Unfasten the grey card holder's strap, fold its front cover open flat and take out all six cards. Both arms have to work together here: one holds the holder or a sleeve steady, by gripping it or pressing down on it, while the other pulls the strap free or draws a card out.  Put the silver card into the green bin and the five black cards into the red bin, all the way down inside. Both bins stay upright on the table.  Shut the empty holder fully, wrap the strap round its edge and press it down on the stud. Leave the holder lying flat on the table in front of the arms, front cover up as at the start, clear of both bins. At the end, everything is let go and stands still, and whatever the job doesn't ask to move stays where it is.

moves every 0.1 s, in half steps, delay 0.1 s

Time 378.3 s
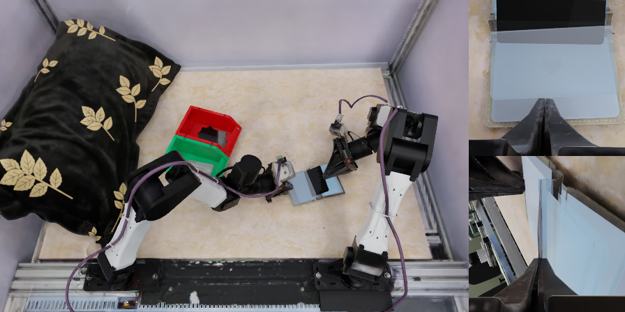C561 R558732361413547485546588511000 L537737355592533522522502402000

R501504498 L490520490493502508500
R500504500 L489522491493502508500
R500504500 L489520491493502508500
L489520491493502508500
L489520491493502508500
R499504502 L489520491493502508500
L489520491493502508500
L490520490493502508500
L490520490493502508500
R514500503 L490522490493502508500
R528498507 L489522491493502508500
R532486508 L489522491493502508500
R532476508 L489520491493502508500
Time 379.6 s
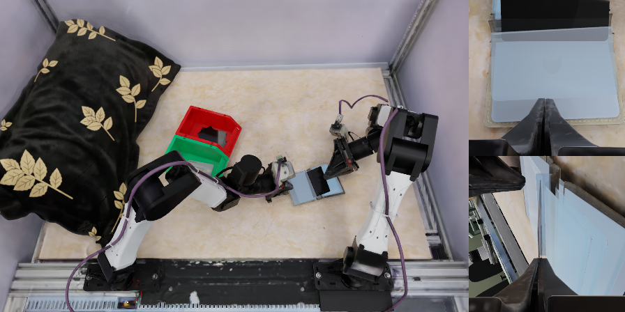C561 R560732361413547484546588510000 L537737355592533522522502402000

R523470504 L490502492493502508500
R515470502 L492488493493502508500
R510470499 L492476493493502508500
R509472500 L494468494494502506500
R508474502 L495460497
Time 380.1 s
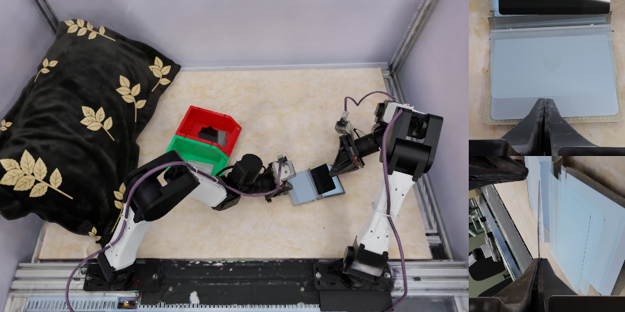C561 R563729361414547483546588509000 L536738354591536521522501402000

R507476504507500499500 L501458498
R507478504507500499500 L504452500
R506480506507500499500 L509444500503502495500
R506480506507500499500 L510440503504502493500
R506480506508500498500 L511432504505502491500
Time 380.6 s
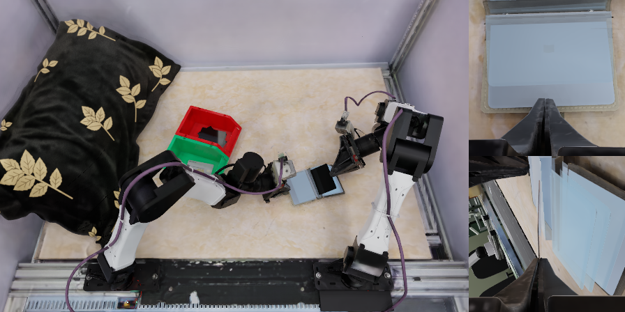C561 R563728361413547482546588508000 L535738353589541520523499403000

R508482507510500499500 L512428507506502490500
R506482506510500499500 L514428508507502488500
R506484506507500499500 L517428507506504485500
R503488504 L520428509508504482500
R501494503 L520428509508504482500
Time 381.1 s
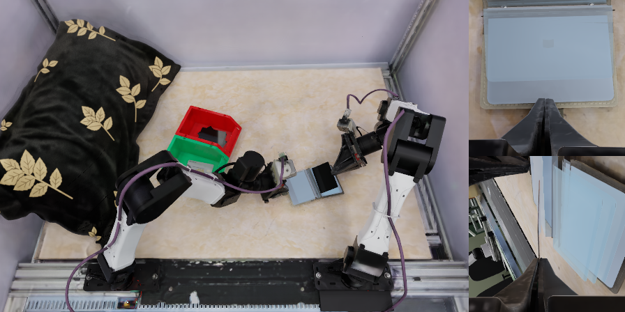C561 R564726362414548484547588511000 L534738353587544520523498403000

L520428509510502483500
L520428509510502483500
L520430509510504483500
L521434512510502483500
L525434512511502481500
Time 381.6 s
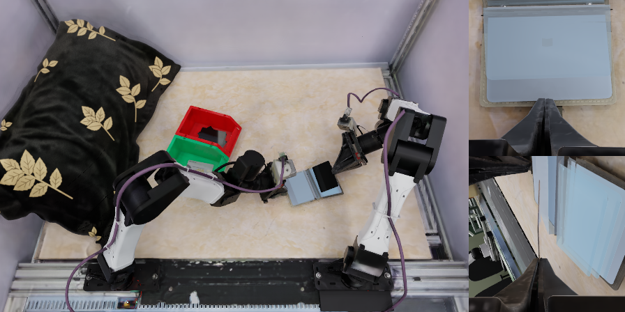C561 R564726362414548484546588511000 L532737352586547519523498403000

L528438511512504479500
L525444512512504479500
L524452511510502483500
L522460510509502484500
L518468508507502488500
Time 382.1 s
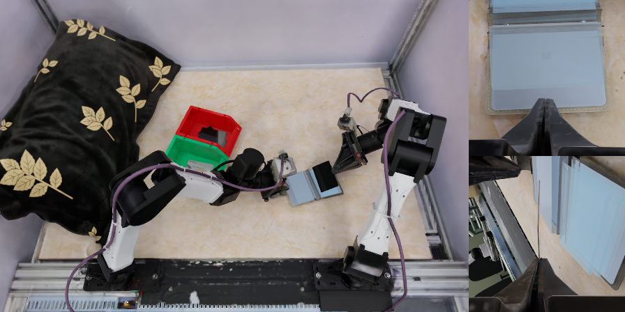C561 R564726362414548484547588511000 L534733353588542519522499402000

L516474509506500490500
L510484506504500493500
L505492503
hold
L498504499
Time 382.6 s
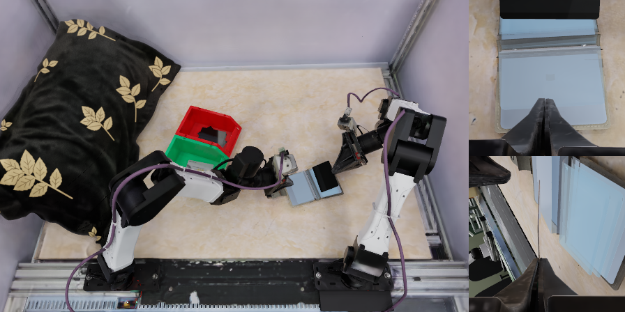C561 R564726362414548484547588511000 L536729354591537520521501402000

L498506499
L497506501
L498506499
L497506501
L498506499
L497504501
L498504499
L498506499
R491480516514498492500 L490508497497498514536
R482458533528498483500 L482512495493498526536
R482454536528498483500 L482512495492498527529
R475436550539496478500 L475512495493496533500
R471432557543498476500 L467520493494496540500
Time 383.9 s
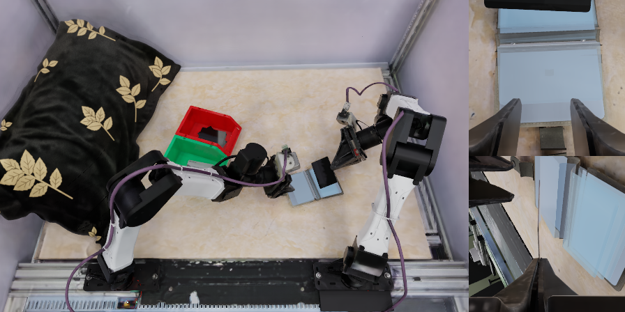C561 R562721365417554488551584520000 L536728354588544519522498402036

R477450546534498480500 L468526492495496538500
R461454545532500479500 L466530488494498540500
R451458548532500479500 L463530484495498543500
R453468543529500482500 L465528485495498538500
R438468541528500483500 L464524487495498538500
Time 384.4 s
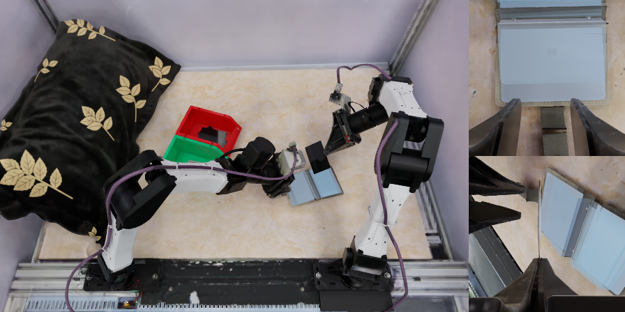C561 R554712372423564496559573535000 L533730353578560518524498403036

R433472543527504485500 L462526486494500540500
R427476544527504485500 L461526488494500540500
R417476543526504487500 L468526487496500532500
R414478539526504487500 L469534485496500528500
R418482541523506488500 L472538485496502523500
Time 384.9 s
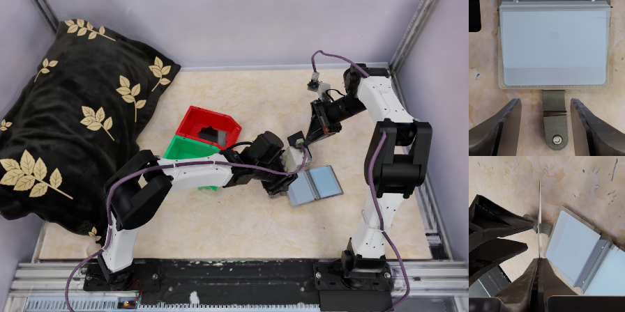C561 R540707377428570502563564544000 L530729353569570517526498403036

R417480543525506489500 L478534490499502518500
R416478545526506489500 L483528493501502514500
R417472548529506489500 L485528494502502513500
R413464555534506489500 L488526493500502512500
R412454561535508490500 L491522495500502509500
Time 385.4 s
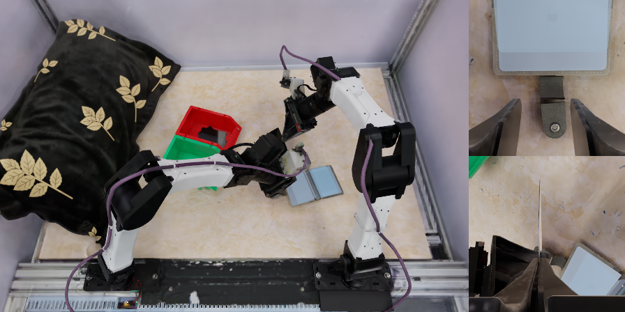C561 R524707380434575504567556549000 L528731352566574517526500403036

R412452563536508493500 L493520496499500506500
R412458563534508492500 L497514498
R411466562532508492500 L500508500
R412476561530506491500
R407486561527506492500
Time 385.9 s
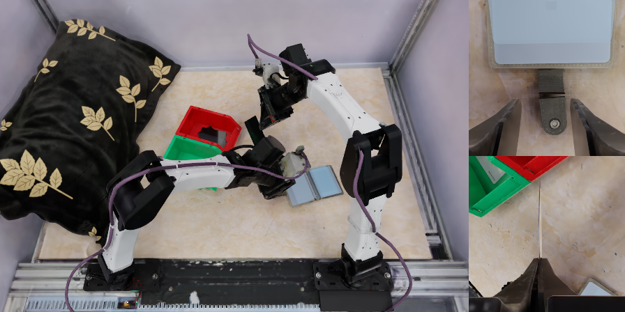C561 R507699386439578515569543558000 L527733351563576517525500403036

R407488561528506490500
R408486559527508492500
R406488558529508493500
R405492555529508493500
R409498553527508492500
